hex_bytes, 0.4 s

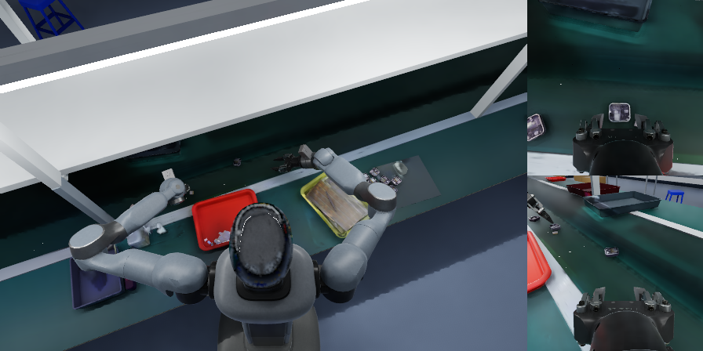R 20 1298 808, -77 58 27, 33 0 94, 51. L -438 1315 668, -18 89 42, 91 0 40, 57. Camera 1362, -2 87 50, 100 2 0

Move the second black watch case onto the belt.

8008008008008008007F07F780D8D57FD7FE806705
